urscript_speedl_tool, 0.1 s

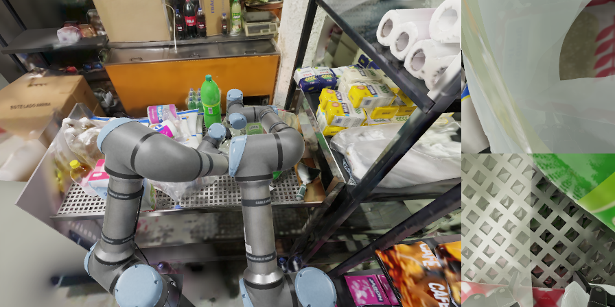R -7 924 903, -6 100 5, 69 7 -72, 70. L -122 924 817, -18 88 43, 68 43 -59, 0. Camera 940, -1 76 65, 100 2 0

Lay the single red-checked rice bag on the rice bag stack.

speedl(in_tool([-0.010, 0.001, -0.001, 0.00, 0.00, 0.00]), a=5) # right
rq_move(51) # right
speedl(in_tool([-0.004, -0.001, 0.002, 0.00, 0.00, 0.00]), a=5) # left
rq_move(254) # left
